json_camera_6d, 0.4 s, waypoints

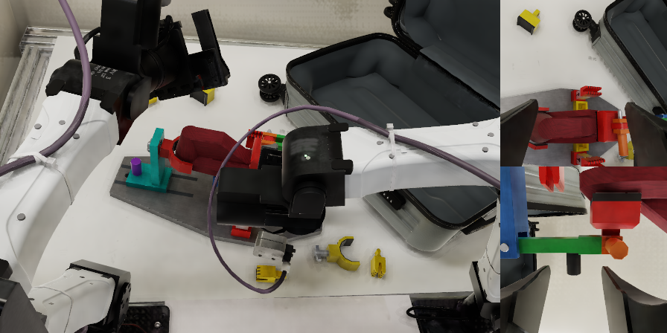R 67 -14 697, 1 -16 99, -98 -19 -2, 52. L -82 -140 677, 29 -39 87, 92 -13 -36, 86. Camera 710, 13 -64 -76
{"right": {"position": [0.067, -0.014, 0.697], "rotation": [-0.186, 0.969, 0.161, -0.982, -0.186, -0.020], "gripper": 0.052}, "left": {"position": [-0.082, -0.140, 0.677], "rotation": [-0.255, -0.911, -0.324, 0.923, -0.129, -0.363], "gripper": 0.086}}

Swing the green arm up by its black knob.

{"right": {"position": [0.071, -0.037, 0.713], "rotation": [-0.189, 0.970, 0.151, -0.982, -0.187, -0.030], "gripper": 0.045}, "left": {"position": [-0.082, -0.140, 0.677], "rotation": [-0.255, -0.911, -0.325, 0.923, -0.129, -0.364], "gripper": 0.086}}
